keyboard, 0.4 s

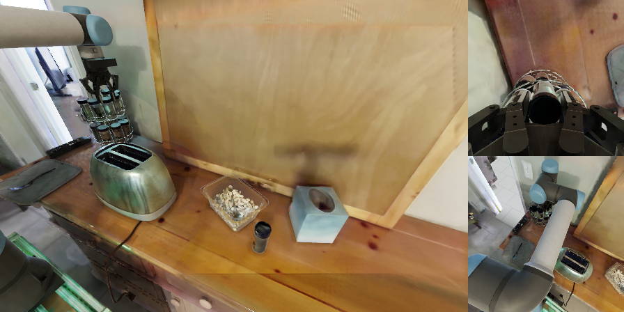R -523 286 793, 0 100 0, -60 0 -80, 40. Camera 533, 3 57 82, 100 -5 0

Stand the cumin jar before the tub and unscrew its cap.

> d1 r24 s1 x40
